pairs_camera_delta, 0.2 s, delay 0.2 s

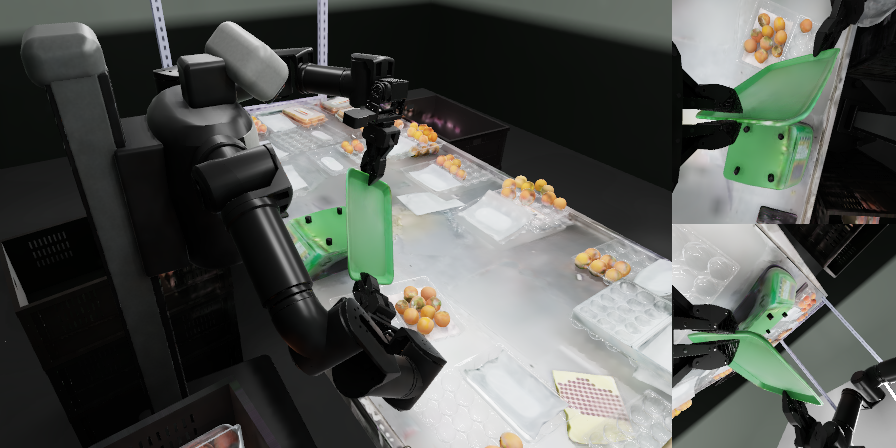R 65 134 1206, -17 -51 84, 64 -71 -31, 5. L 90 -116 1300, -18 83 52, -65 -50 57, 6. Camera 919, 0 -84 -54

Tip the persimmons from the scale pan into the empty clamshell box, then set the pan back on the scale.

R: position x=-3 y=-3 z=+1 rotation rx=-0.8 ry=+0.6 rz=-1.0 grip=-5 | L: position x=-8 y=-1 z=+7 rotation rx=-0.6 ry=+0.6 rz=-1.3 grip=-6
